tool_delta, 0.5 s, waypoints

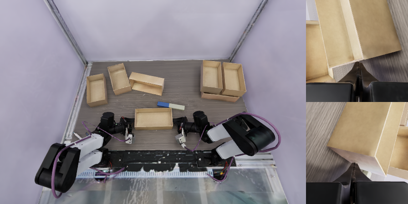R 105 832 334, -87 44 24, -34 -87 35, 0. L -137 819 335, 80 47 37, -24 82 -52, 0. Camera 856, -2 87 49, 100 3 0

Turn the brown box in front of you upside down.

R513518499503503503500 L517499495494501494500
